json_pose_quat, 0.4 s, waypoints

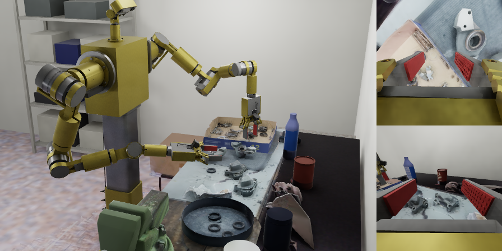R 502 -88 157, 87 48 -11, 47 -88 -6, 81. L 541 338 88, 2 4 -100, -55 -83 -4, 59. Camera 947 -1674 879, -32 88 -34, 94 34 0
{"right": {"position": [0.502, -0.088, 0.157], "rotation": [0.183, -0.727, -0.163, -0.641], "gripper": 0.081}, "left": {"position": [0.541, 0.338, 0.088], "rotation": [0.020, -0.957, 0.289, -0.003], "gripper": 0.059}}

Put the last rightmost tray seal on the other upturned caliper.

{"right": {"position": [0.503, -0.088, 0.157], "gripper": 0.083}, "left": {"position": [0.557, 0.408, 0.087], "rotation": [-0.002, -0.913, 0.409, -0.002], "gripper": 0.062}}
